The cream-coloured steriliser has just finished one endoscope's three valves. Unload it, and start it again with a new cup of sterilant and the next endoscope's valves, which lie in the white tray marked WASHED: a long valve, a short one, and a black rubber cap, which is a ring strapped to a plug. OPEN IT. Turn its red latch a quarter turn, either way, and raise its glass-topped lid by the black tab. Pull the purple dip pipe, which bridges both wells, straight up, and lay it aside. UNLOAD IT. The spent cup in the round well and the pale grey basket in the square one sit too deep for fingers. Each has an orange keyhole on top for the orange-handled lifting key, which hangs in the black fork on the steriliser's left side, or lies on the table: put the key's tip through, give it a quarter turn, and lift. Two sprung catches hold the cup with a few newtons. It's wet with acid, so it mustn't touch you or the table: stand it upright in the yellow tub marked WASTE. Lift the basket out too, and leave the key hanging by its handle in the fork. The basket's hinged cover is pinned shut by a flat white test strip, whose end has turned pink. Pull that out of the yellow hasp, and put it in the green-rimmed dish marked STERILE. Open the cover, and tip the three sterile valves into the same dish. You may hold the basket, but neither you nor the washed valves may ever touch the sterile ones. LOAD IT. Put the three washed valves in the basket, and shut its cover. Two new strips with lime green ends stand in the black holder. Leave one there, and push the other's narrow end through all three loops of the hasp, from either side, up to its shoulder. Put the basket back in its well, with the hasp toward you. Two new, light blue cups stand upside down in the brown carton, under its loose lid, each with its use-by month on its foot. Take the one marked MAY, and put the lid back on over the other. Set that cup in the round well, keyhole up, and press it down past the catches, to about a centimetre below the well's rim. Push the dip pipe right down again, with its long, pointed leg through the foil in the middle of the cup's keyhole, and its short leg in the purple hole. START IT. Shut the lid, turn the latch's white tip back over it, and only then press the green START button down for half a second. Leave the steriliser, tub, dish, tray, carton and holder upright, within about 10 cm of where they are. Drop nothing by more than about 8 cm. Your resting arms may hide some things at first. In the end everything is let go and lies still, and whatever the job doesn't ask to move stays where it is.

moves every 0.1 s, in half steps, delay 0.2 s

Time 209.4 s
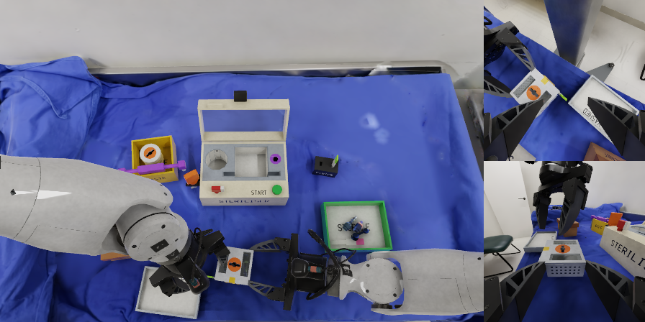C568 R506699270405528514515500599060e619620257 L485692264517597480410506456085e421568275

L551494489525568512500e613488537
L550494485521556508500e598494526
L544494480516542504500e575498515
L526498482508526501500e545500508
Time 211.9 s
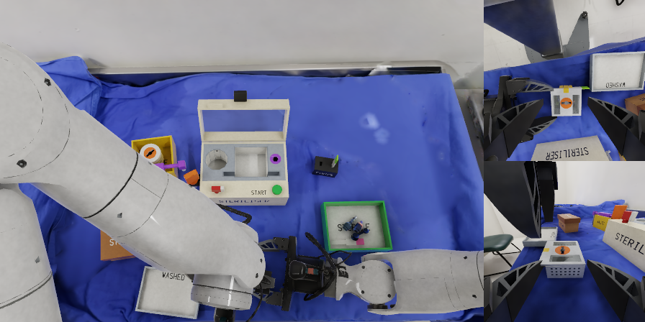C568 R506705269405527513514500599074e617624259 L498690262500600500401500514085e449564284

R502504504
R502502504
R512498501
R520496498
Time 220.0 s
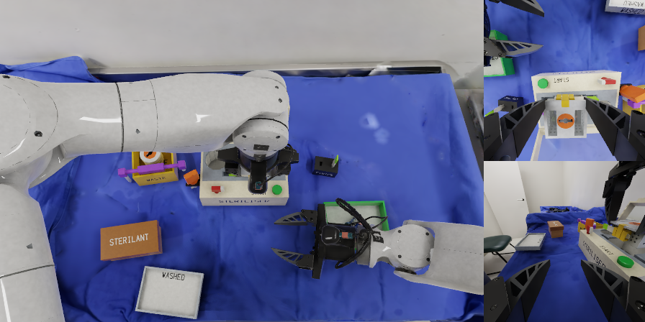C568 R520692284405528514515500599052e624610254 L508682317500600501400500500072e439586289

hold
hold
hold
hold
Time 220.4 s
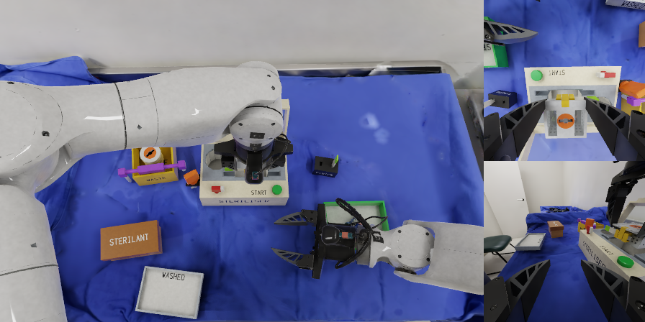C568 R520692284405528514515500599052e624610254 L507683319500600500400500499072e439590290

L500504498
L500508496
L500518496
L500528496
L498522496
L498522498
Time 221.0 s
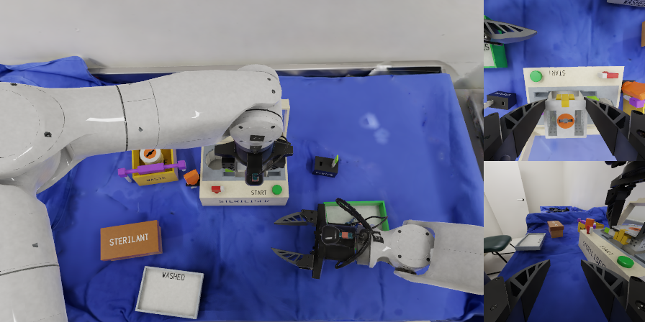C568 R520692284405528514515500599052e624610254 L507686319500600500400500499072e439591290

L500526500
L500522498
L500522498
L500526500
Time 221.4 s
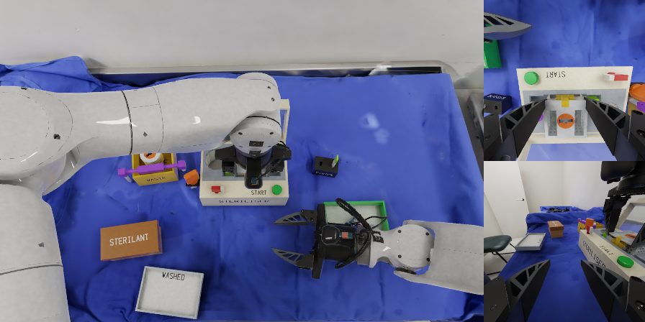C568 R520692284405528514515500599052e624610254 L507690318500600500400500499072e440593290

L498522498
L500518498
L500518498
L498516498
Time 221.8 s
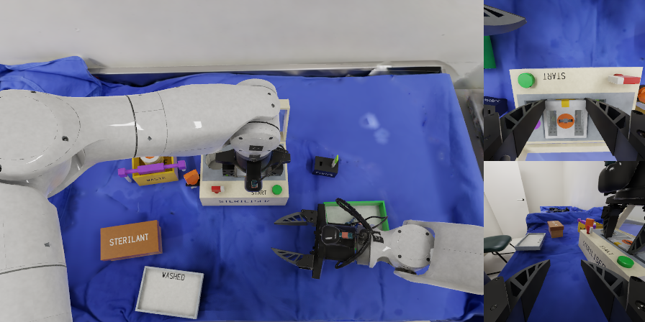C568 R520692284405528514515500599052e624610254 L507694319500600500400500499072e440595290

L500512498
L500506498498500500514
L500504498498500500506
hold
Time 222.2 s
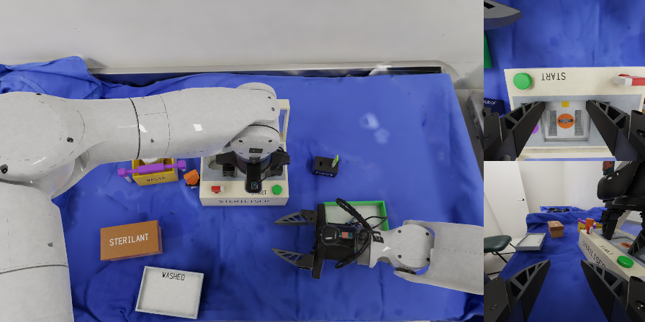C568 R520692284405528514515500599052e624610254 L507696319500600500400500499072e441596290

L500502496
hold
hold
hold
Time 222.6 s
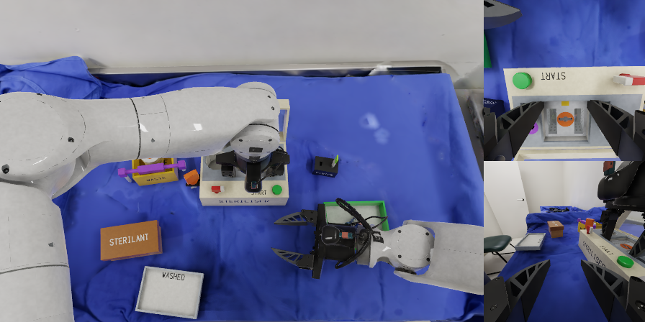C568 R520692284405528514515500599052e624610254 L507696319500600499400500499078e441596290

L500490498
L500476498
L500462500
L500456502
L490452499502500500505
L480448494502500500505
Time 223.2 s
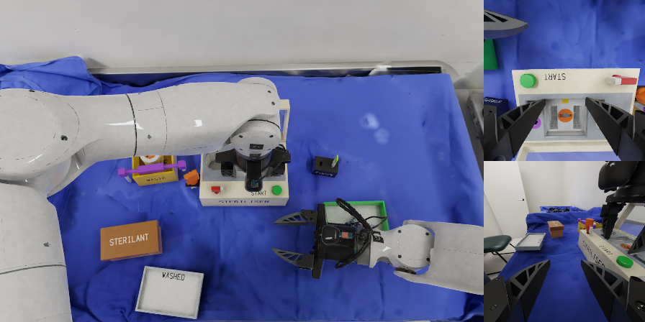C568 R520692284405528514515500599052e624610254 L507690318500600498400500499078e439593290

L477448492500500500507
L476450494502500500505
L482462496502500500505e481462488
L486472497e489466491
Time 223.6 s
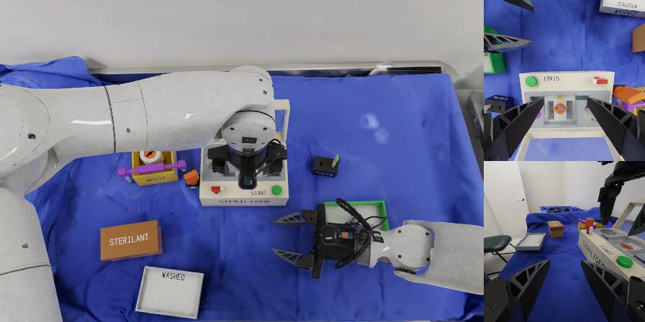C568 R520692284405528514515500599052e624610254 L503681315500600498400500499085e435588288

L490484503
L496492504
hold
hold
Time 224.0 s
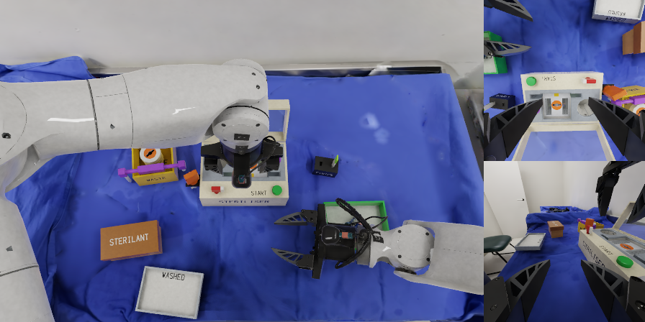C568 R520692284405528514515500599052e624610254 L501677315500600499400500499088e433584287

hold
L498502496498498498500e496496498
L496508480494494497500e496490496
L490516459488486497500e495480493
L485522442484480494500e493470489
L474526435480472496500e489460485
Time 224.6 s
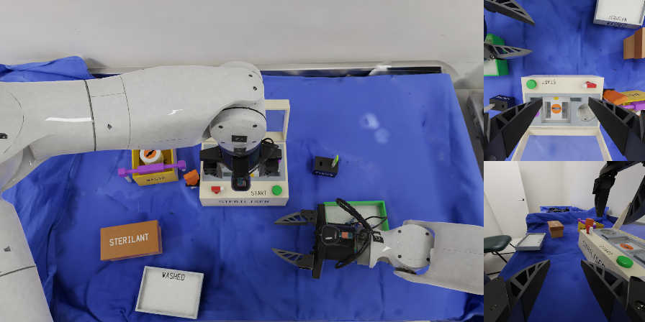C568 R520692284405528514515500599052e624610254 L501679310502600494400502494088e432581286

L465526430478462496500e490454481
L454526435482450498500e486448477
L443524444484440500500e485444472
L432520455488432503500e483442466
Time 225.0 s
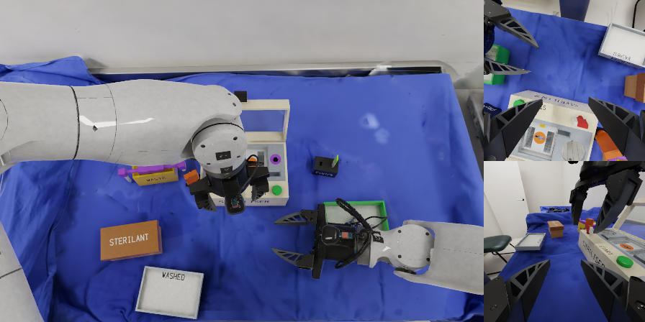C568 R520692284405528514515500599052e624610254 L496685295511597480406503465088e430573282

L418518470493426507500e484442462
L405516481499422510500e484444458
L392514490503420514500e482446456
L382510491506422519500e484452456
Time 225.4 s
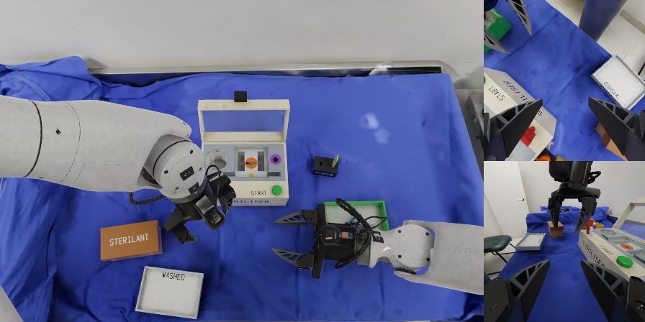C568 R520692284405528514515500599052e624610254 L481690288519597482438498421088e427562276

L378504490508426521500e484456456
L381498485508434523500e486462458
L391496481506442523500e488468463
L410494477504452518500e491476469
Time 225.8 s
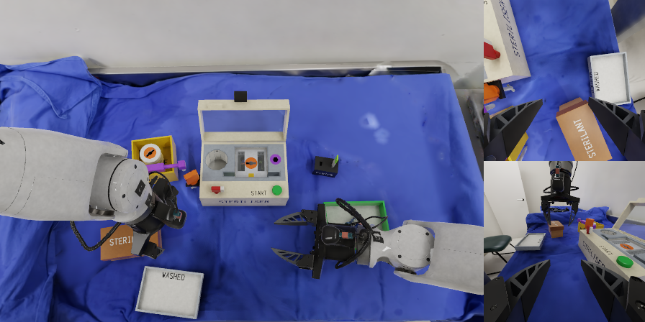C568 R520692284405528514515500599052e624610254 L456692285511599496489497401088e424554268

L432494479505466515500e492482475
L459496486503482508500e496488483
L484498494502494502500e499496494
L498498500
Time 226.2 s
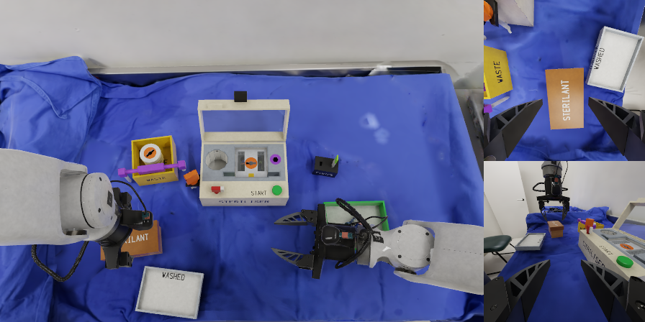C568 R520692284405528514515500599052e624610254 L442691281501600500515500401088e422550263

hold
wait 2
L502510500500500502500
L502522500
L502526500
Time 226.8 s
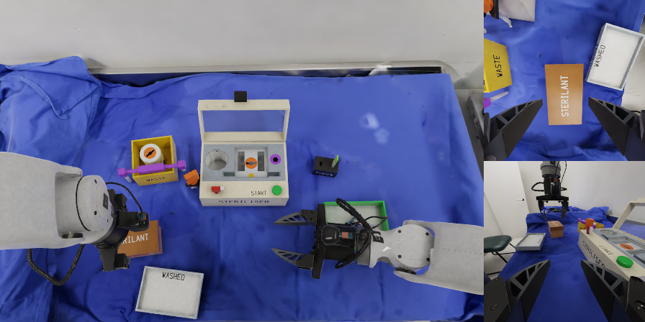C568 R520692284405528514515500599052e624610254 L442691281500600501516501401088e422550263

L500524500
L502522500
L502520498
L500514498
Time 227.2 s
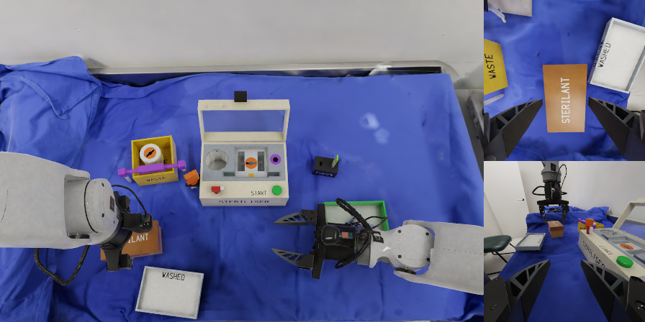C568 R520692284405528514515500599052e624610254 L442696282500600501516501401088e422553266

L500510500
L500506502500500502460
L500502500500500502460
L500500500500500500460
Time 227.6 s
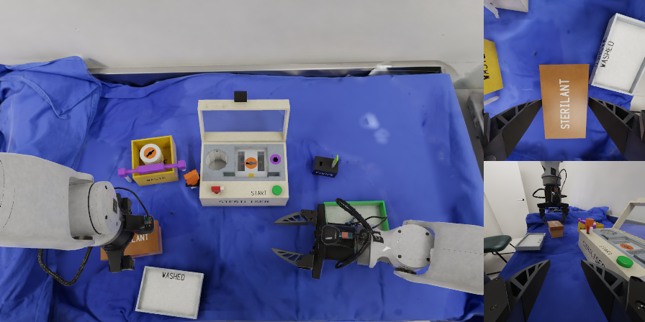C568 R520692284405528514515500599052e624610254 L442698281499600500516500401074e422555268

L500500500500500500460
L500500500500500500460
L500500500500500500460
L500486500
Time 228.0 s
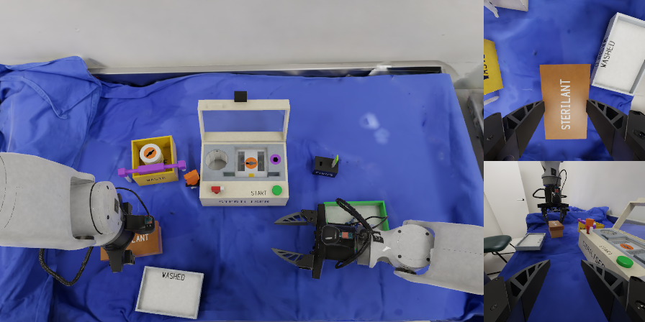C568 R520692284405528514515500599052e624610254 L442698281499600500516500401068e422555268

L500472500
L500466502
L500464502
L498478502
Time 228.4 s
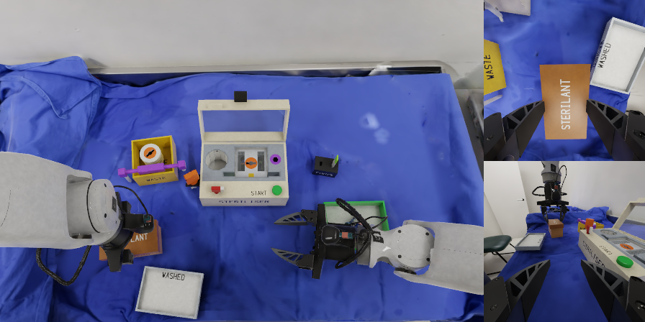C568 R520692284405528514515500599052e624610254 L442694281500600500516500401068e422553265

L498492502
hold
hold
L491498509502500498490e493500493
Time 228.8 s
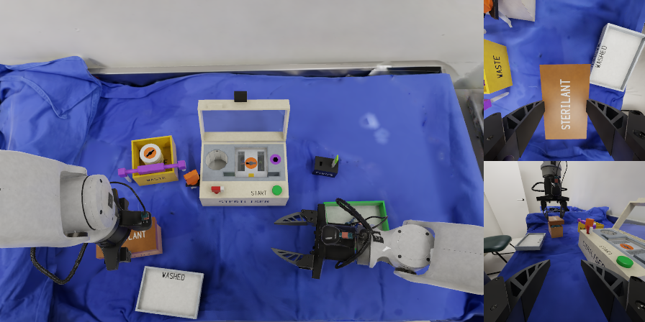C568 R520692284405528514515500599052e624610254 L442691282499600500516501401068e422550262

L472494538504500496490e472504481
L439488570509498493490e447514465
L403486585509498493490e429522449
L367486572506498499490e421532440
L347490546502496502490e426538437
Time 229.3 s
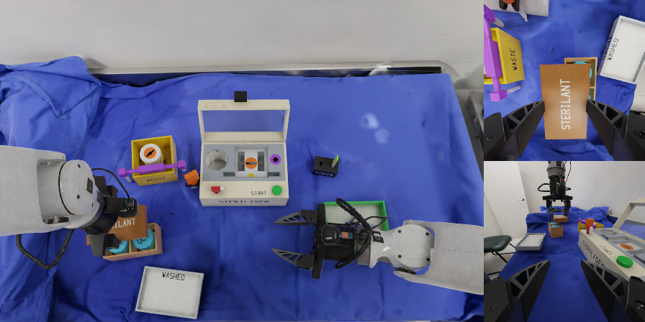C568 R520692284405528514515500599052e624610254 L431689292503600503514503401068e414553256

L346496513498496504490e435542442
L368502491495496506490e450538451
L417504488496496504490e469526469
L468502497e487512487
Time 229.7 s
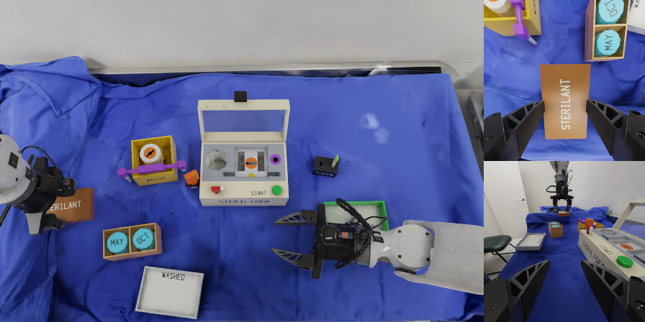C568 R520692284405528514515500599052e624610254 L401688296500600501515501401068e402559247

L494500501
hold
hold
hold
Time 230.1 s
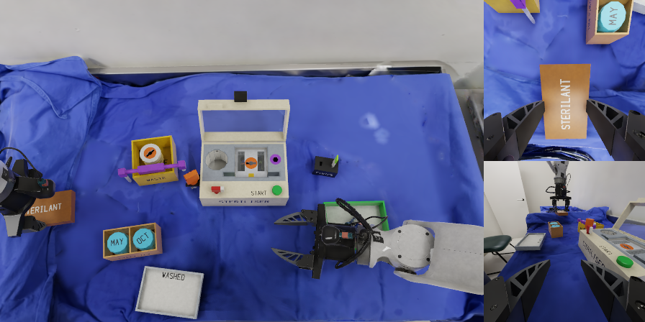C568 R520692284405528514515500599052e624610255 L397688295499600500516500401068e399561244

R494498499502496500500e497502506
R478492498508484501500e488504521
R454482496516466504500e476506542
R434472494526452504500e462508561
R423468491532440503500e449506575
R415466486538430500500e433502586
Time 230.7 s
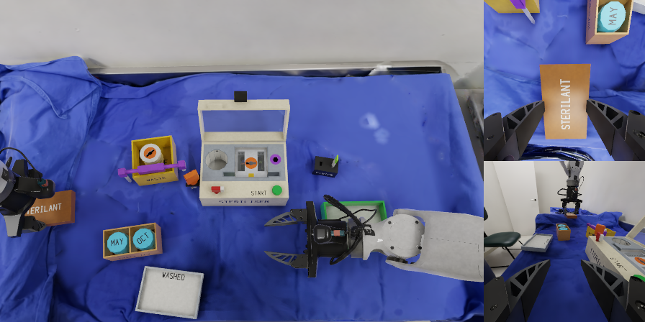C568 R512689282404526495493490599052e619611262 L397688295500600500516500401068e399561244

R413468486544422498500e417498590
R413470484548418499500e401492591
R415472490553418497500e387486586
R418472496557420493500e378480577
